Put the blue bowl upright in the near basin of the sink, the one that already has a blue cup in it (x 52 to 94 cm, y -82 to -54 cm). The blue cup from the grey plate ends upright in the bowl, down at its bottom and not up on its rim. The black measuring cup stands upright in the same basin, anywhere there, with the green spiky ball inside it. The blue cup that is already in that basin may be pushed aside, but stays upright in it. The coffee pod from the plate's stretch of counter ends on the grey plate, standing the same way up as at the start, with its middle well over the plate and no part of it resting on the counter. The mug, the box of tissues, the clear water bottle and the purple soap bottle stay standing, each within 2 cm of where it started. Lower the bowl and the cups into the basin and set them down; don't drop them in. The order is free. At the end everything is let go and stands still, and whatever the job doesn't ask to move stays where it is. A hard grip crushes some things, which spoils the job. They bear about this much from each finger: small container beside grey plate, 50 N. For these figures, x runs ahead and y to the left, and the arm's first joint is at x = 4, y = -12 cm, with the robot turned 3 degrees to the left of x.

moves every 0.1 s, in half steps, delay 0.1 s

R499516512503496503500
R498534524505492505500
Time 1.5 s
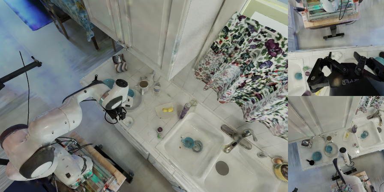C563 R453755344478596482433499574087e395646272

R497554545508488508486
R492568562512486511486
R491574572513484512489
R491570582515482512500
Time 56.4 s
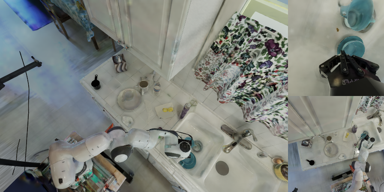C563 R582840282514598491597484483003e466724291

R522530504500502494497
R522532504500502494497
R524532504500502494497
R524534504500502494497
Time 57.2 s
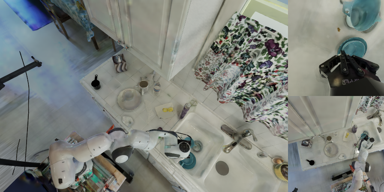C563 R583845282514598490597484484003e466728290

R520534503500502494497
R500500500500500500497
R500500500
hold
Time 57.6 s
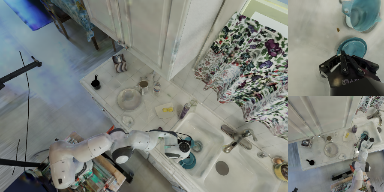C563 R583845282515598490597484484003e466730289

hold
R498502499500500500516
R498502499500500500516
R498502499500500500513
R500502500500500500505
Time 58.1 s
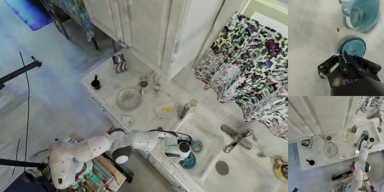C563 R583845282515598490597484484016e466729289

hold
hold
hold
hold
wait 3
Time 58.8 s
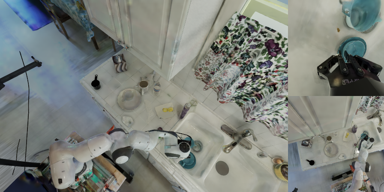C563 R583845283515598491597484484018e466729289

R500478500
R498458501
R495418503
R490384506
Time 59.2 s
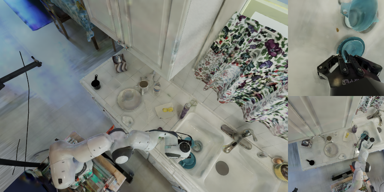C563 R584841282516598491597483484018e466725290

R483362508499500502506
R478350505499498504506
R470348503498496508510
R467352500497494510506
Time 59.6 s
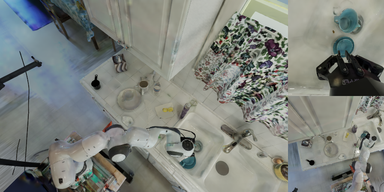C563 R586823284517598492597482484025e464713291

R451364514499492510512
R437376527501490513507
R423406542501488511511
R415430548499490510506
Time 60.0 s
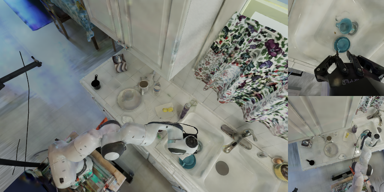C563 R581802288513599494598487488038e460698293

R415450548500490508507
R413462548498492508508
R416466546498492508506
R418468545498492508506
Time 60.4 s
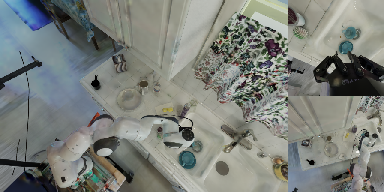C563 R571795298509600496599491494047e452687296

R420466545500494506506
R420466545500494506506
R422466544501496504500
R422466544501496504506
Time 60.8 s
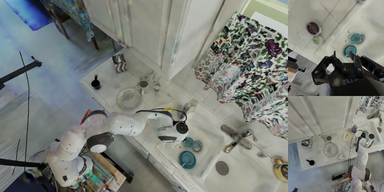C563 R558791308505600497600495500057e445679299

R422466544501496504506
R425466542501496504500
R430466540501498504509
R439468534499500502509
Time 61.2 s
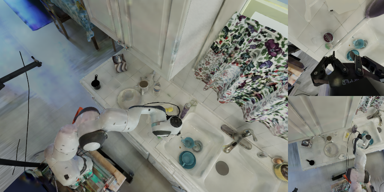C563 R547787318502600499600498506065e438672300

R448472526499502502506
R458474518
R468478512499504502500
R481482503500506500500
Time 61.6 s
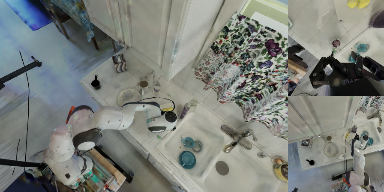C563 R539784324500600500600500509072e433668300

R485484500498506499500
R490486499498506499500
R490486499498506499500
R491486502498508499500
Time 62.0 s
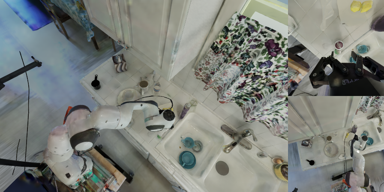C563 R537784326499600501599501511072e431667299

R491486502498508499500
R491484502498508499500
R494486498498506499500
R500488494498508499500
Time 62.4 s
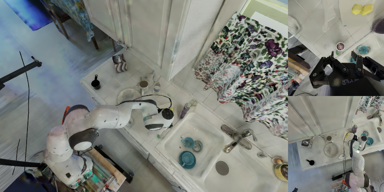C563 R535783327499600501599501511072e430666299

R503488490498508499500
R505490489498508499500
R507490489499508498500
R507490489499508498500
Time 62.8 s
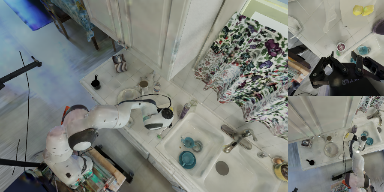C563 R534783328499600501599501511072e430666299

R506492491499506498500
R503494497
hold
hold
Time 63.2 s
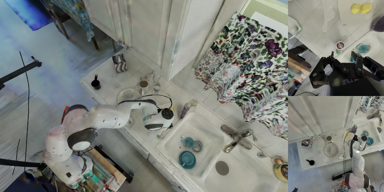C563 R535781326500600500600500508072e429665299

hold
hold
R501518504
R499536510
R499560518
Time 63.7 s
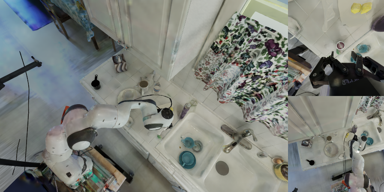C563 R534782326499600500600501508072e429666300

R504580526
R509592527
R515596522
R519584515
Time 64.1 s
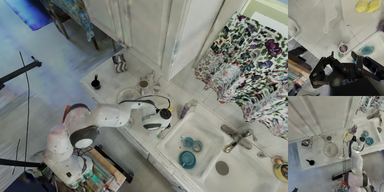C563 R532790328498600500600502508072e430668302

R522570512
R523552508
R523540508
R523530508505498497460
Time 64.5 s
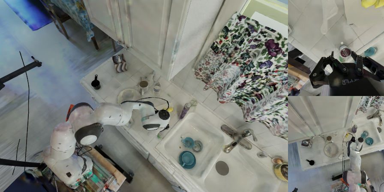C563 R531799329498600498600502507072e433672305

R523524508505498497460
R522520510505498497460
R524518510505498497460
R524518510505498497460
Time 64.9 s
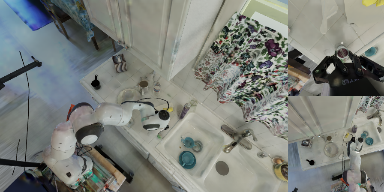C563 R531799329498600498600502506047e433672305

R522520510505498497460
R521518507505496497460
R517518506502496499460
R515520506
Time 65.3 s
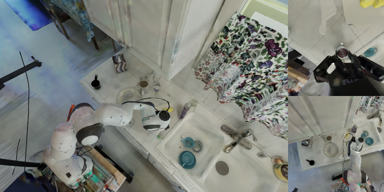C563 R533799329499600500600501507044e434672305

R513520505
R513520505
R511520505
R511504505
R511490505
R512468503
R510448503
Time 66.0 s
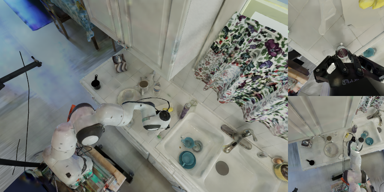C563 R533799330499600500600501507044e434672305

R504438499
R497434495
R491448494
R489464493
